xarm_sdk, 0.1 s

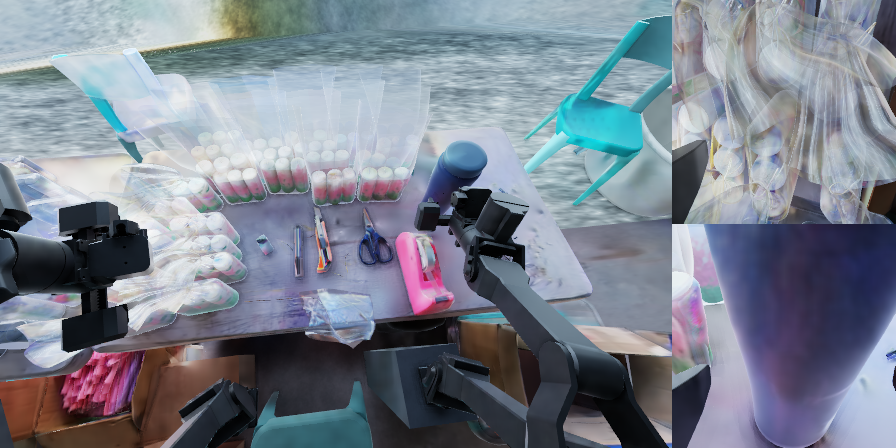R 369 -298 115, 87 -12 -48, -14 -99 0, 86. L 223 318 236, 21 8 -97, -96 -17 -22, 86. Camera 81 4 635, 44 -5 -89, -10 -99 0
right.set_servo_cartesian([368.9, -297.9, 115.5, -179.8, -61.1, -8.1])
right.set_gripper_position(845)
left.set_servo_cartesian([223.3, 317.6, 236.4, -167.2, 2.4, -79.6])
left.set_gripper_position(850)

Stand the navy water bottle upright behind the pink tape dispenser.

right.set_servo_cartesian([359.0, -297.5, 124.7, -179.8, -59.5, -8.1])
right.set_gripper_position(850)
left.set_servo_cartesian([223.3, 317.5, 236.4, -167.2, 2.4, -79.5])
